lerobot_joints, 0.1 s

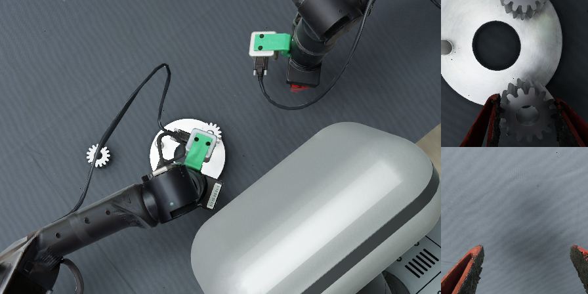R joints 23 128 -43 -23 -86 43, 313 -237 99, 5 5 -100, 68 -73 0, 68. L joints -11 160 -52 40 91 -45, 284 29 54, 11 -17 -98, -87 -49 -1, 42. Camera 166 62 1037, 13 -11 -98, -64 -77 0
{"right_j1.pos": 22.7, "right_j2.pos": 128.3, "right_j3.pos": -43.2, "right_j4.pos": -22.8, "right_j5.pos": -85.8, "right_j6.pos": 42.8, "right_grip.pos": 74, "left_j1.pos": -10.9, "left_j2.pos": 160.4, "left_j3.pos": -51.8, "left_j4.pos": 39.9, "left_j5.pos": 91.4, "left_j6.pos": -45.1, "left_grip.pos": 45}

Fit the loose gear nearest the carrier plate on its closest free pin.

{"right_j1.pos": 22.7, "right_j2.pos": 128.3, "right_j3.pos": -43.2, "right_j4.pos": -22.8, "right_j5.pos": -85.8, "right_j6.pos": 42.8, "right_grip.pos": 74, "left_j1.pos": -10.2, "left_j2.pos": 160.3, "left_j3.pos": -52.1, "left_j4.pos": 40.5, "left_j5.pos": 91.2, "left_j6.pos": -44.8, "left_grip.pos": 26}
